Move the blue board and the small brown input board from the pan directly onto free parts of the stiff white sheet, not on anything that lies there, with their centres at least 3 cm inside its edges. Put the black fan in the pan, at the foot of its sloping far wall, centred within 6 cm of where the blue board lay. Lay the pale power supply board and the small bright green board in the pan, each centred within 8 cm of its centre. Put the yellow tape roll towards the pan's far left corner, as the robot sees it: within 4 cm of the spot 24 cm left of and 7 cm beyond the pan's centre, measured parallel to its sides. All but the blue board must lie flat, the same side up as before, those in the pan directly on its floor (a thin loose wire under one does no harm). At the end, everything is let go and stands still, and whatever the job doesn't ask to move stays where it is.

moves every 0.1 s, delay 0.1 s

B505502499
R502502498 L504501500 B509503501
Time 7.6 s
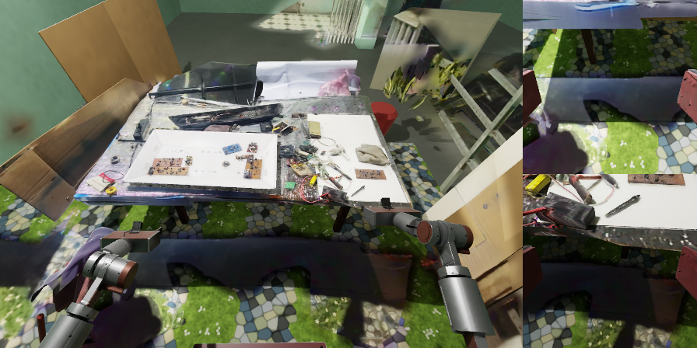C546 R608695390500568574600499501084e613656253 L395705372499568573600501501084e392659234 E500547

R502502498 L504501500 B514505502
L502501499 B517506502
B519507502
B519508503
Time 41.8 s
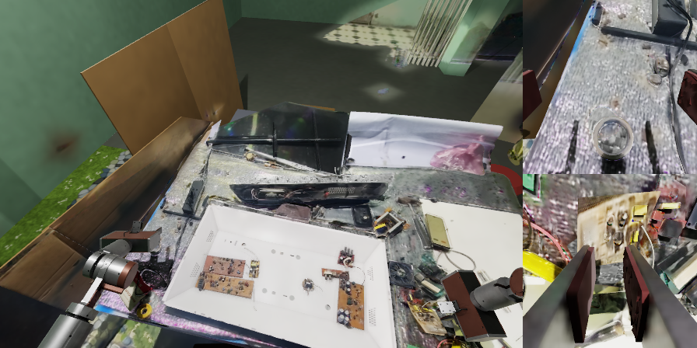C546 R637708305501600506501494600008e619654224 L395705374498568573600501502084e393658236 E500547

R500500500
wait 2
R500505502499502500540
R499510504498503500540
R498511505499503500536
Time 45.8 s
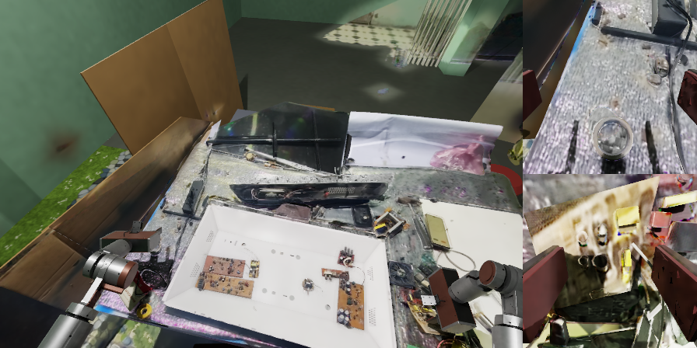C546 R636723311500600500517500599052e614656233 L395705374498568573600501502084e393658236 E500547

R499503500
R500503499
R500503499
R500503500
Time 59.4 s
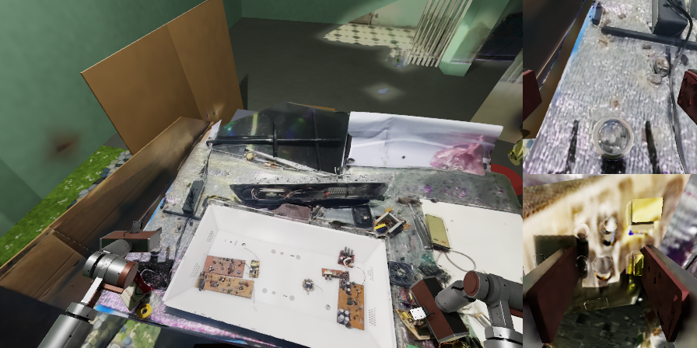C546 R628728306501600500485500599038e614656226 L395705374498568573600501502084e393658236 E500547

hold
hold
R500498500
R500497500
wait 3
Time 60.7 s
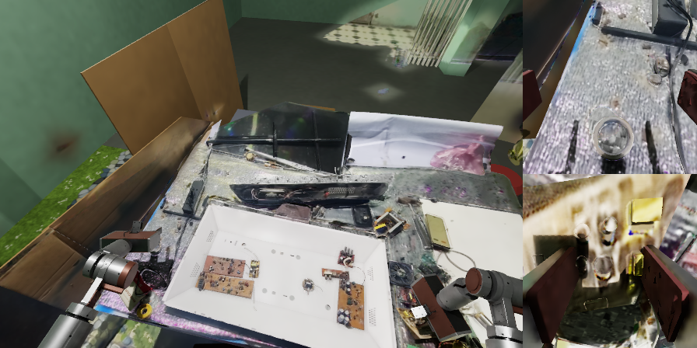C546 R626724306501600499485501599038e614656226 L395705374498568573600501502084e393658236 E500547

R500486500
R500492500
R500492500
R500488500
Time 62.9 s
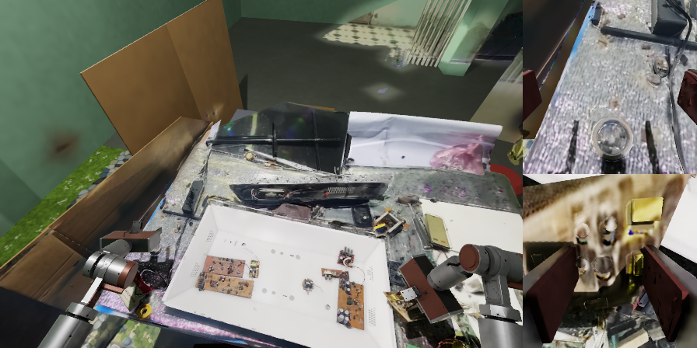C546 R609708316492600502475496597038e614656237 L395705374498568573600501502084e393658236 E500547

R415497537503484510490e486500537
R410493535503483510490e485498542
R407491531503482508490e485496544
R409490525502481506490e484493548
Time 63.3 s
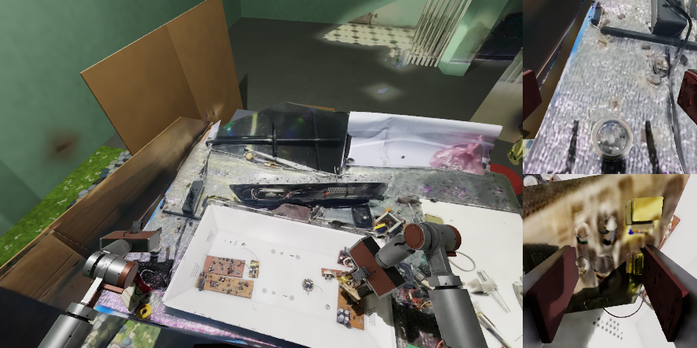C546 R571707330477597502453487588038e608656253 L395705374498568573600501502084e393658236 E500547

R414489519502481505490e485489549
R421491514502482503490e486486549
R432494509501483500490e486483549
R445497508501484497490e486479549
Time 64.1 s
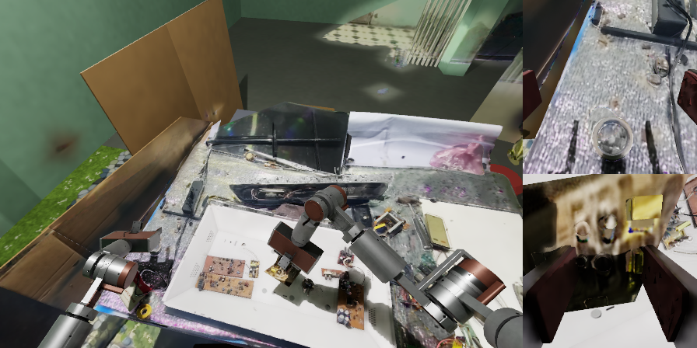C546 R518705339481598494418488556038e595641293 L395705374498568573600501502084e393658236 E500547

R500504520503495491490e492473533
R505502522503497491490e493474529
R508501523504498492490e494477524
R509500521504498494490e496481518
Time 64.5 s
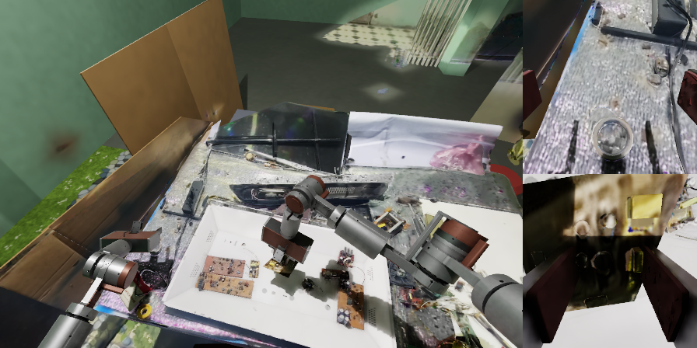C546 R518707346493600496414496551038e592631305 L395705374498568573600501502084e393658236 E500547

R508499516502499495490e497486513
R504499509501500497490e497492507
R501499503e500497503
hold
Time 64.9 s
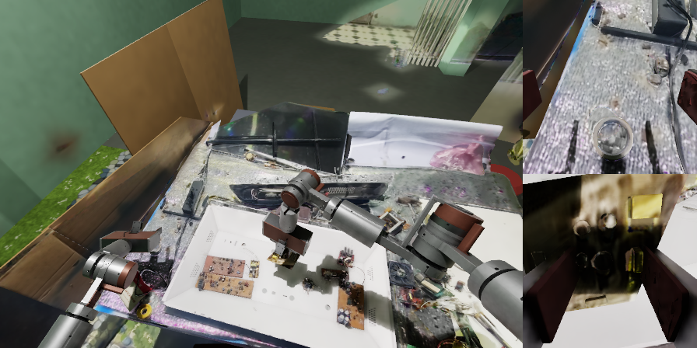C546 R521707353501600500413500550038e590625311 L395705374498568573600501502084e393658236 E500547

hold
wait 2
R500506501
R500512501
R500514500
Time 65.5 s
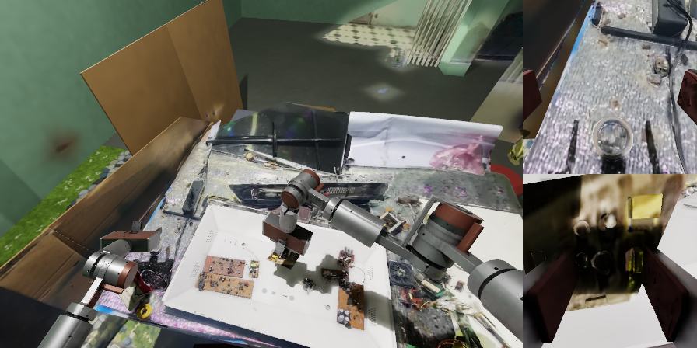C546 R521707354500600501413500550038e590625311 L395705374498568573600501502084e393658236 E500547

R500514500e490514485
R500514501e488516483
R499514499
R500508499
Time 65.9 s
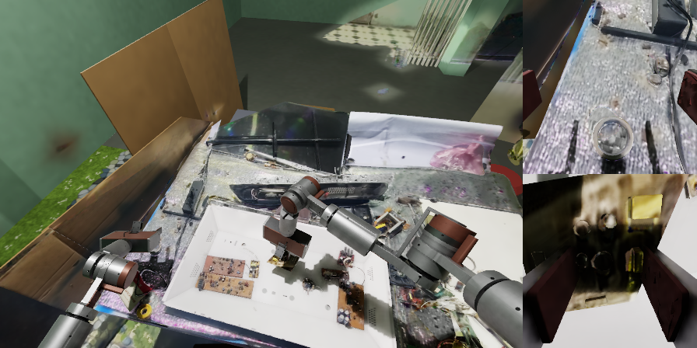C546 R521714354501600501413501550038e587630306 L395705374498568573600501502084e393658236 E500547

R500508500
R500512501e489510487
R500514500e487511485
R499515498
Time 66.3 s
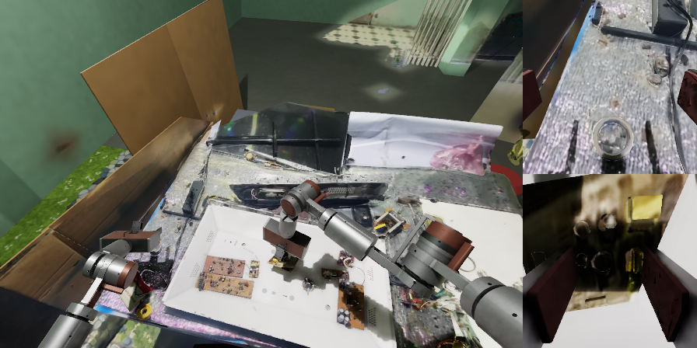C546 R521719355501600501413500550038e584632303 L395705374498568573600501502084e393658236 E500547

R500514500
R500513501
R500508500
R499504500e494504494
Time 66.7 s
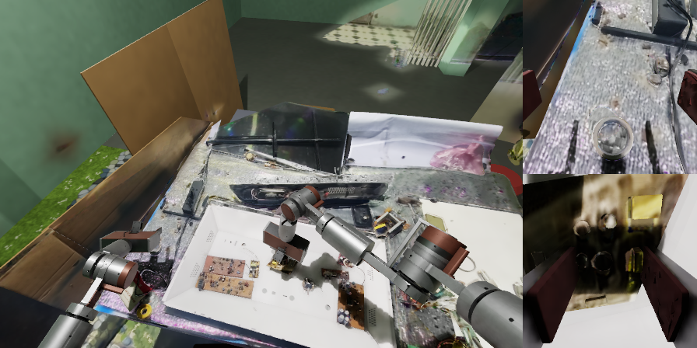C546 R521724355501600501413500550038e581633301 L395705374498568573600501502084e393658236 E500547

R500504500e494504494
R499505499
R500505500
R500502500500500500514
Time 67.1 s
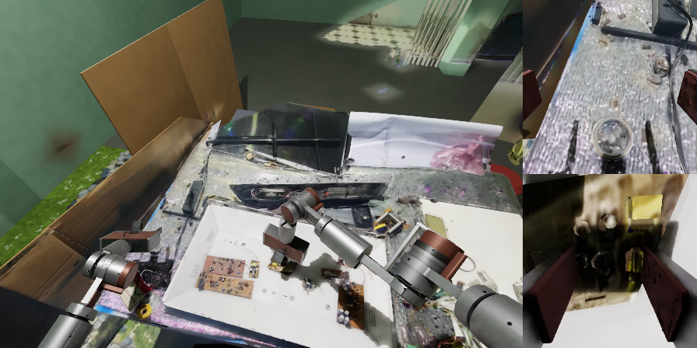C546 R522726355501600501413500550038e579634300 L395705374498568573600501502084e393658236 E500547

R500500500500500500511
R500500500500500500506
hold
hold
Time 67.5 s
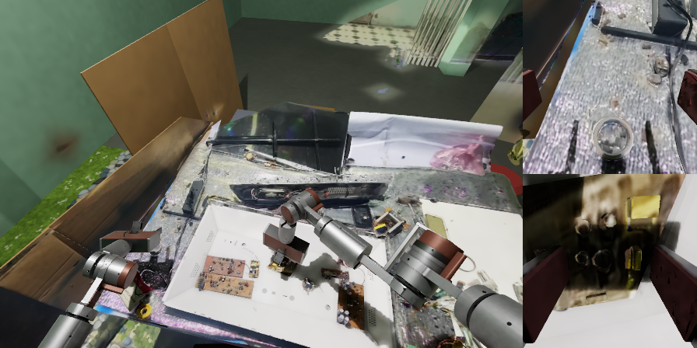C546 R522726355501600501413500550050e579634299 L395705374498568573600501502084e393658236 E500547

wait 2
R500494499
R500488500
R499486500
R500486500
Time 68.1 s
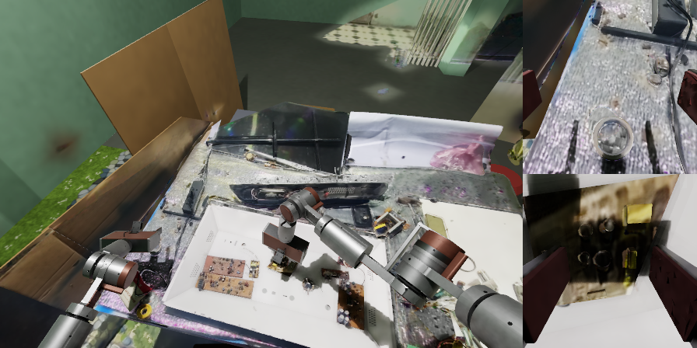C546 R521724354501600501413501549049e580634300 L395705374498568573600501502084e393658236 E500547

R500489500
R500489501500500500511
R500487501500500500511
R500486500
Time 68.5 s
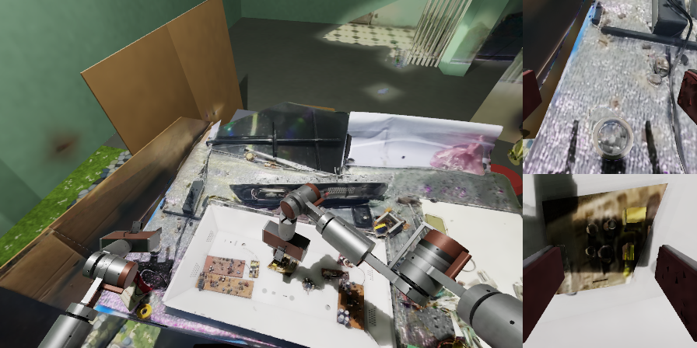C546 R521719354501600500413501549059e582634300 L395705374498568573600501502084e393658236 E500547

R500486500
R501487500
R500493500
hold
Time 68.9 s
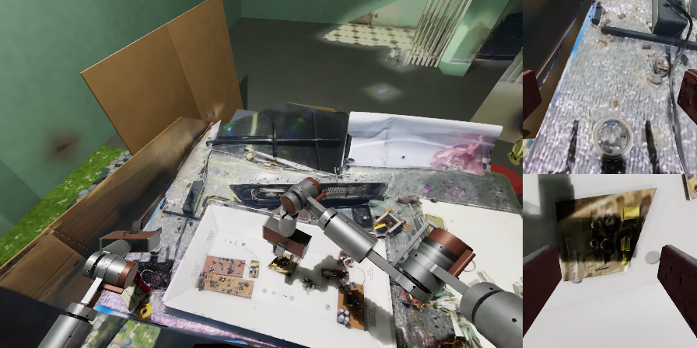C546 R521713354501600500413501549060e583633301 L395705374498568573600501502084e393658236 E500547

hold
hold
R501500498500503501500e501503497
R502500491500511502500e503511487
R507500484499521503500e506520476
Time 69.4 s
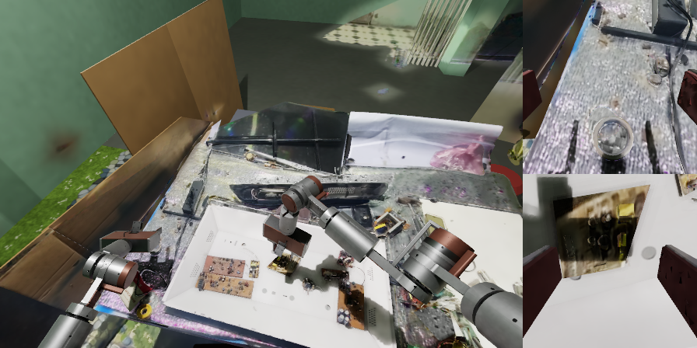C546 R521712355500600501414500551060e583633301 L395705374498568573600501502084e393658236 E500547

R517499481498529504500e508525466
R532499483498537503500e510528459
R549501484498542500500e511527455
R561503483499543498500e512524454
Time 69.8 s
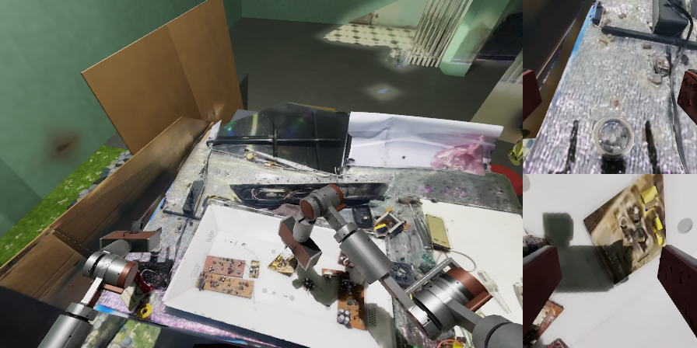C546 R532711347496600500452498588060e588645286 L395705374498568573600501502084e393658236 E500547

R565504483499541497500e513519458
R559505484498533496500e510513467
R538503489499519497500e506507480
R514501494500506499500e502503491
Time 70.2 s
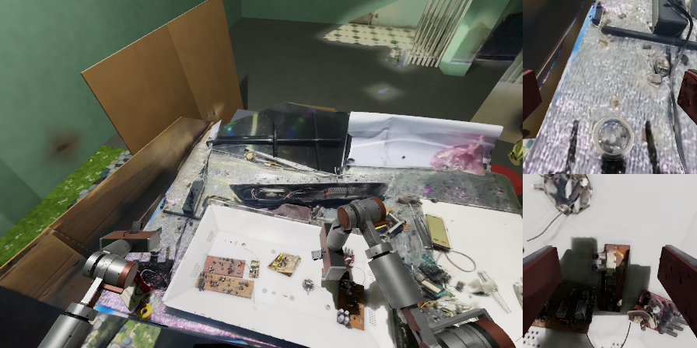C546 R557712342500600500505500600060e592652271 L395705374498568573600501502084e393658236 E500547

R503501498
hold
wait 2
R503508500e502501498
R509524498500499500500e506502493
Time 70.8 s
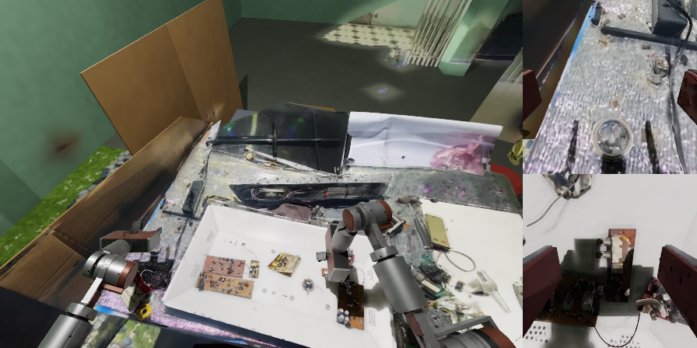C546 R559713341501600500508500600060e593653268 L395705374498568573600501502084e393658235 E500547

R510527496e507503492
R506513497e504501496
R501502499
hold
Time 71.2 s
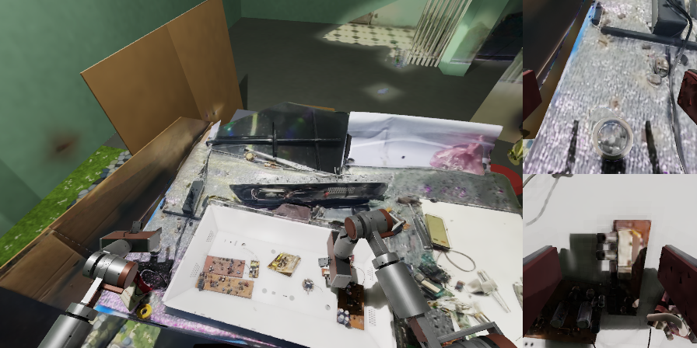C546 R562721340501600500508500600060e595654266 L395705374498568573600501502084e393658235 E500547

hold
hold
R500503501500499500483
R500506501500499500483
R500506501500500500494
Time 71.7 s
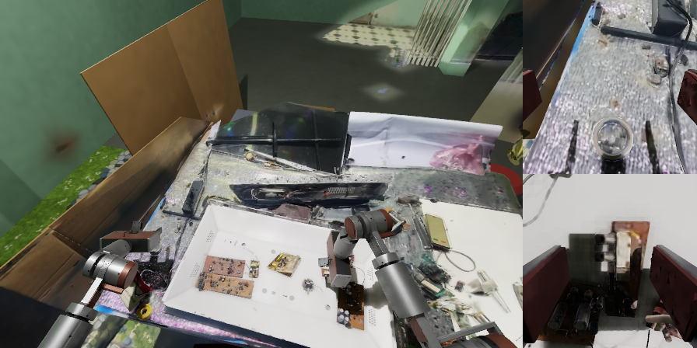C546 R562721340500600500507500600048e595654266 L395705374498568573600501502084e393658235 E500547

R500506500
R500505500
R500504500
R501504501
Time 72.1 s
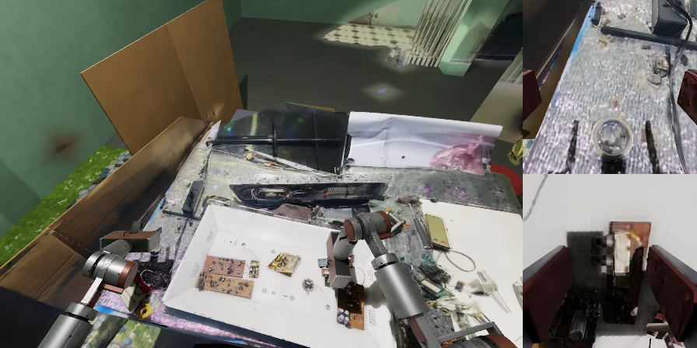C546 R562723341500600500507500600045e595654266 L395705374498568573600501502084e393658235 E500547

R500504501
R500503500
R500502500
R500502500
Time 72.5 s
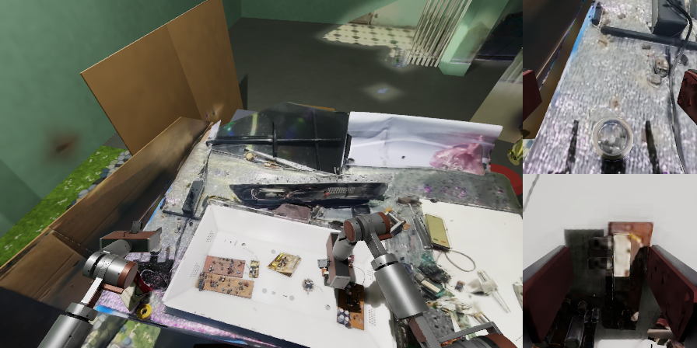C546 R562725341500600500507500600045e595654266 L395705374498568573600501502084e393658235 E500547

R500503500
R500503500
hold
R500502500
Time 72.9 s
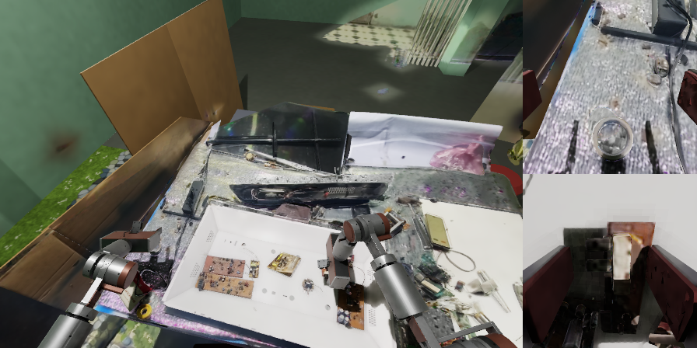C546 R562726341500600500507500600045e595654266 L395705374498568573600501502084e393658235 E500547

R500503500
R500502500
R500502500
R500503500
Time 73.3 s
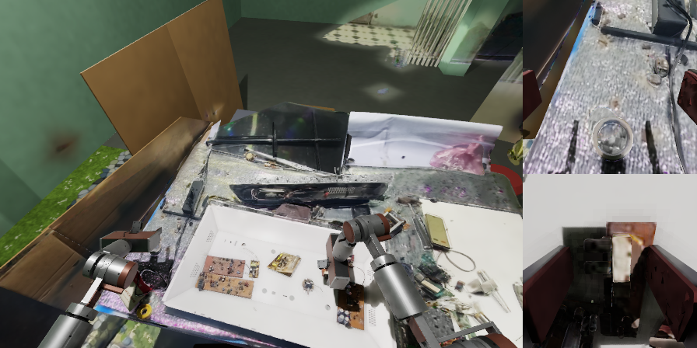C546 R562727341500600500507500600045e595654266 L395705374498568573600501502084e393658235 E500547

R500503500
R500501500500499500460
R500500500500499500460
R500500501500500500474
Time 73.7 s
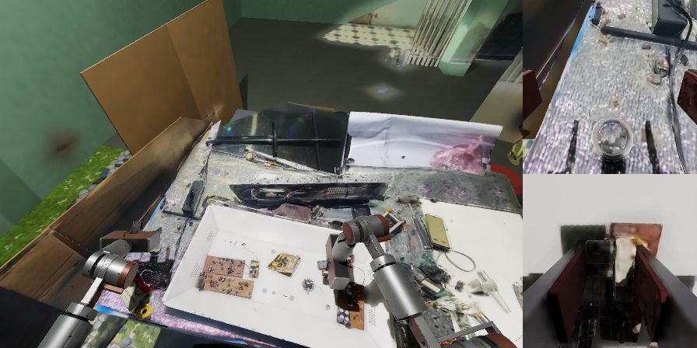C546 R562728341501600500507500600027e595654266 L395705374498568573600501502084e393658235 E500547

R500500500500500500474
R500500500500500500474
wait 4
R500494500
R500488500
R500486500
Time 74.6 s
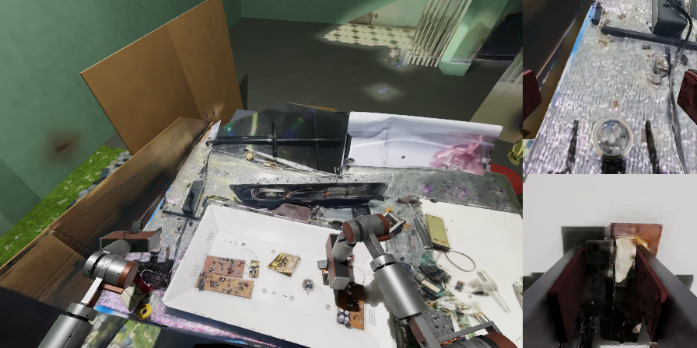C546 R562727341501600500506500600027e595654266 L395705374498568573600501502084e393658235 E500547

R500486500
R500487500
R500489500
R500488500
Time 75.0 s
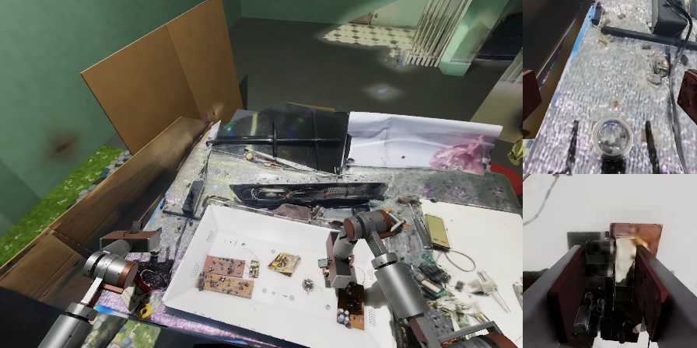C546 R562721340501600500505500600027e595654266 L395705374498568573600501502084e393658235 E500547

R500486500
R500486500
R500486501
R500487500
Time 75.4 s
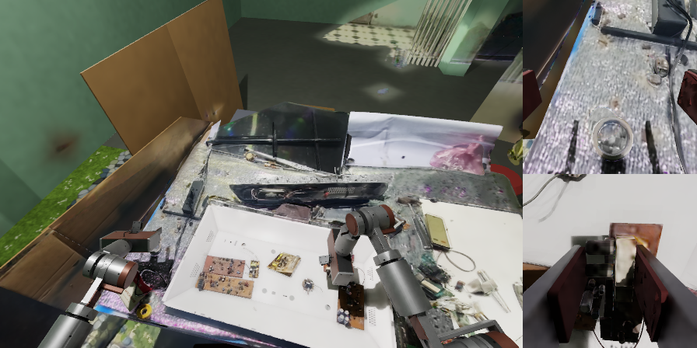C546 R562716340501600499505500600027e595653267 L395705374498568573600501502084e393658235 E500547

R500489500
R500494500
hold
hold
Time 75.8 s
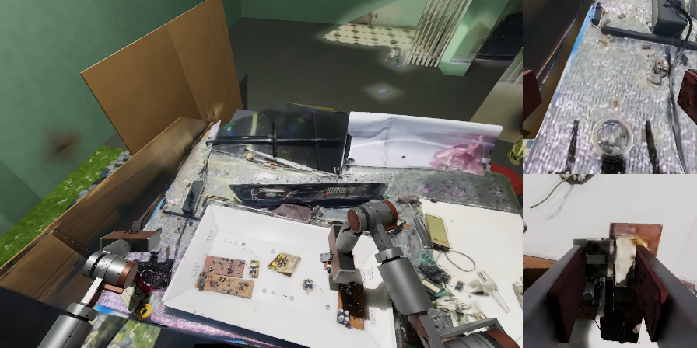C546 R562712340501600500505500600027e595653268 L395705374498568573600501502084e393658235 E500547

hold
R502500501e500500501
R508500504500503500490e501500501
R518499507500507500490e503500500
R527498510501510501490e505500500
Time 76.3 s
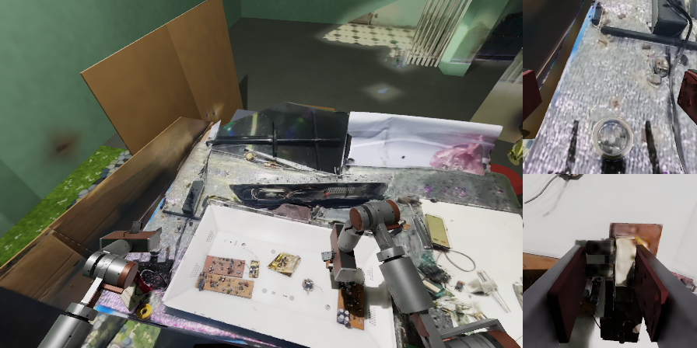C546 R564711341500600500509500600027e596653268 L395705374498568573600501502084e393658235 E500547

R535498513501512501490e507500500
R545498514501515500490e508499501
R553499512501517500490e509499500
R561499510501519501490e511499499
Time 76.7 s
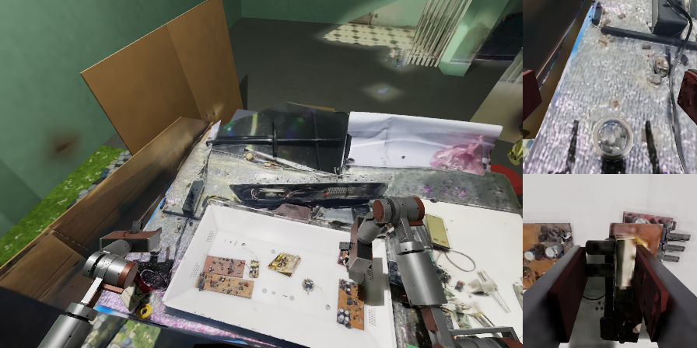C546 R578710347500600501526499597027e598653269 L395705374498568573600501502084e393658235 E500547

R569499506501521501490e512499499
R576499502501523500490e514499499
R581499496501524500490e516498499
R585500488501525500490e517498499
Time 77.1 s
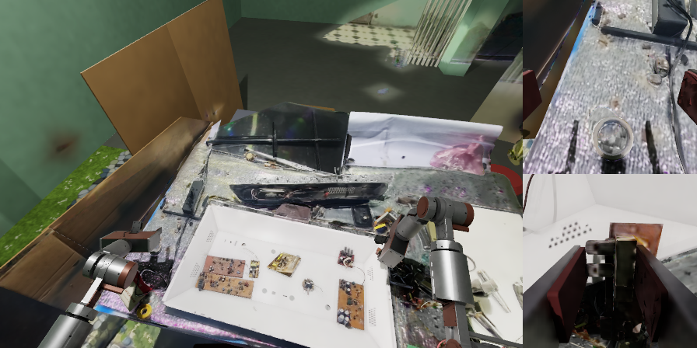C546 R608710351499600503555498584027e603652269 L395705374498568573600501502084e393658235 E500547

R588500480500526499490e518498498
R589500472500527499490e520497498
R588501464500527500490e520497497
R584501457500527500490e521496497
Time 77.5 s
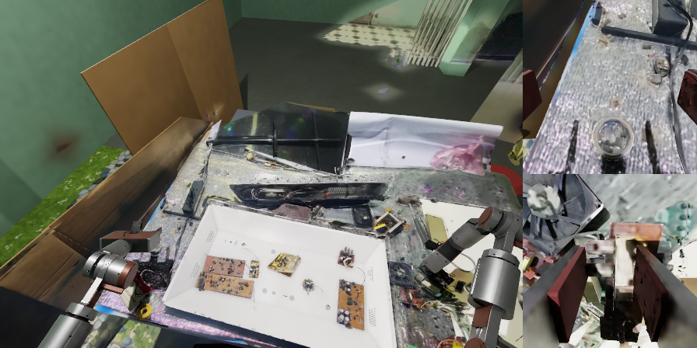C546 R651710342501600504586497551027e612651268 L395705374498568573600501502084e393658235 E500547

R580501450500527500490e521496496
R575501444499527500490e522496496
R568501440499526500490e522495495
R560501437499524500490e521496494
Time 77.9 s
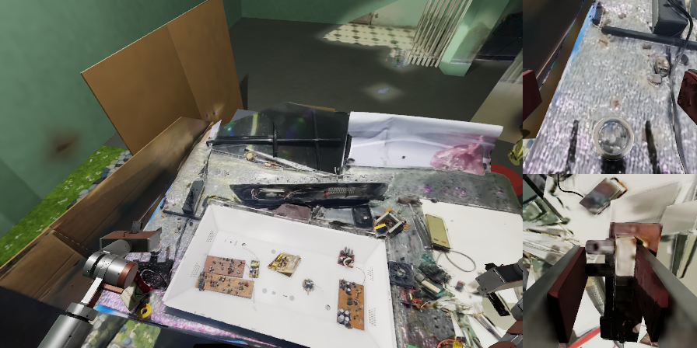C546 R681711324502600502598497518027e620649268 L395705374498568573600501502084e393658235 E500547

R552502436499524500490e520495493
R544502437500523501490e519495493
R537501439500520501490e519495493
R530502444500518501490e517495494
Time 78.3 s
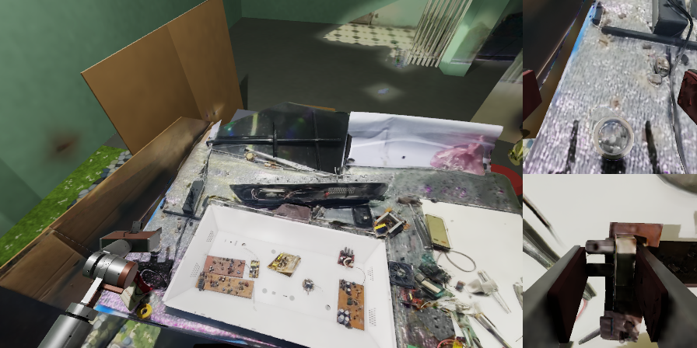C546 R705711297502600501598498481027e629647265 L395705374498568573600501502084e393658235 E500547

R523502449500517501490e515496494
R517502455500515501490e513496494
R513502462500512501490e511497495
R509501470500510501490e509497496
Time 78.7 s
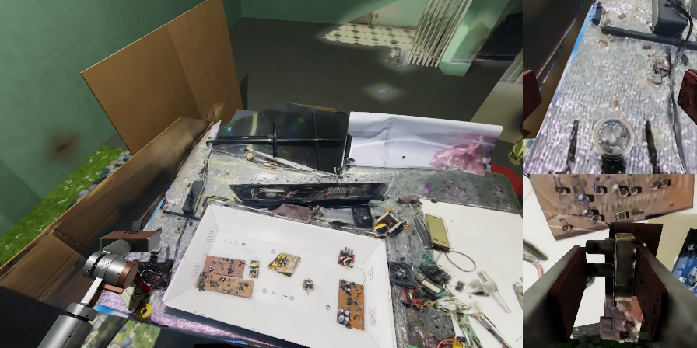C546 R717713273500600500589500455027e636645262 L395705374498568573600501502084e393658235 E500547

R505501479500507501490e506498497
R503500488500504500490e504499498
R501500495e501500499
hold
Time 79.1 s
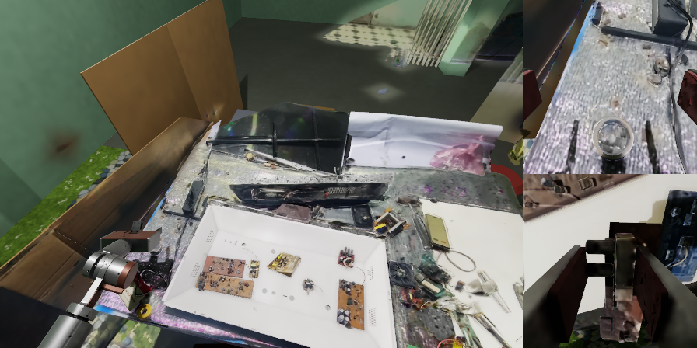C546 R719713265499600500585501447027e639645261 L395705374498568573600501502084e393658235 E500547

hold
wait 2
R501506500
R500512500
R499513500
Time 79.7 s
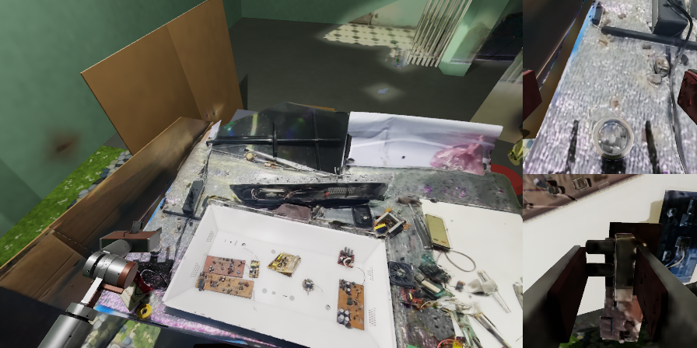C546 R720714265500600500585500447027e639645261 L395705374498568573600501502084e393658235 E500547

R500513500
R500511500
R500512500
R500513500
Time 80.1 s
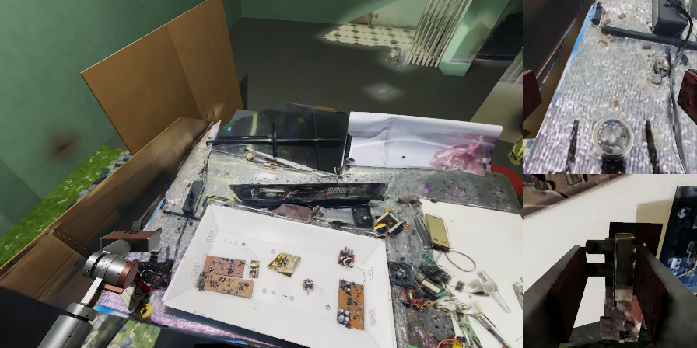C546 R720720265500600500585500447027e638645260 L395705374498568573600501502084e393658235 E500547

R500513499
R500514500
R500511500
R499507500
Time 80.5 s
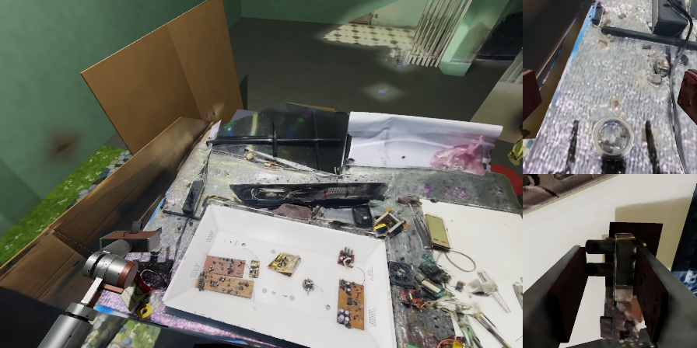C546 R720725265500600500585500447027e638645260 L395705374498568573600501502084e393658235 E500547

R500505500
R500505500
R500504499
R500502499500500500514
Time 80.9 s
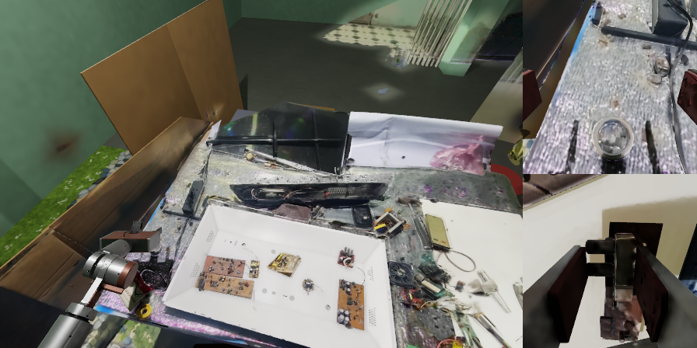C546 R720728265500600500585500447027e639645259 L395705374498568573600501502084e393658235 E500547

R500501500500500500512
R500500500500500500505
hold
hold
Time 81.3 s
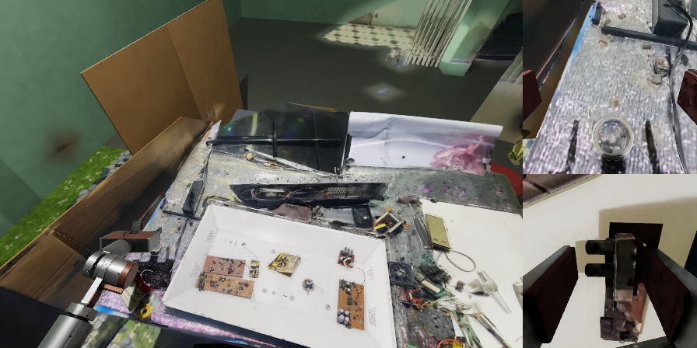C546 R720729265500600500585500447039e639645259 L395705374498568573600501502084e393658235 E500547

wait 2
R500494500
R500488500
R500487500
R500487500
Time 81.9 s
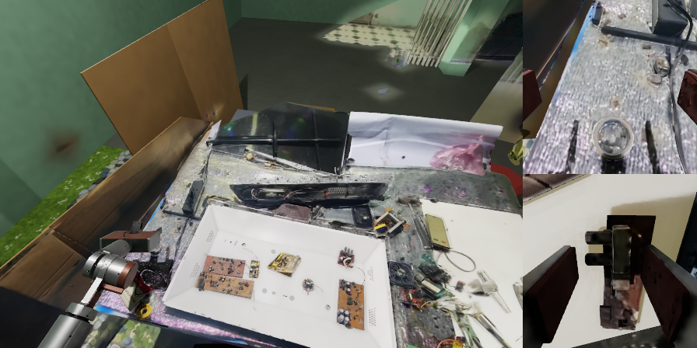C546 R720726264499600500584500446039e638645259 L395705374498568573600501502084e393658235 E500547

R500488500
R500488501500500500540
R500487501500500500540
R500486500500499500526
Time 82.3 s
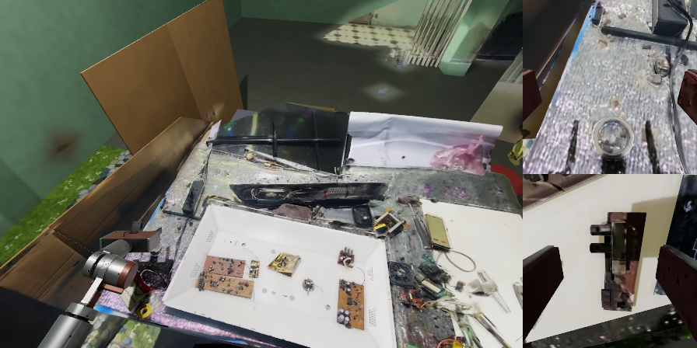C546 R719720264499600500584501446068e638645260 L395705374498568573600501502084e393658235 E500547

R500486500500500500506
R500486500
R500487500
R500494500
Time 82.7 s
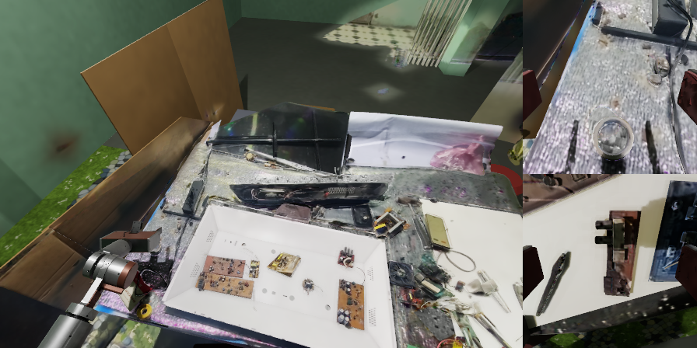C546 R719715264499600500584501446084e638645261 L395705374498568573600501502084e393658235 E500547

hold
hold
hold
R500499503500498500500e501500500
R497499513499493500500e497501502
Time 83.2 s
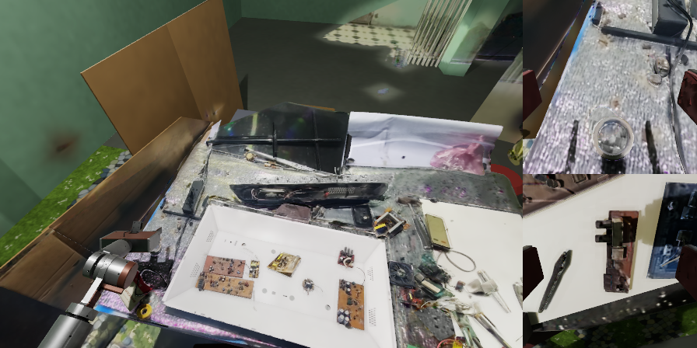C546 R719714264499600500584501446084e638645261 L395705374498568573600501502084e393658235 E500547

R492499527499487500500e493502504
R486499540500480499500e488504505
R479499550500475499500e483505505
R470499558499471499500e481506506
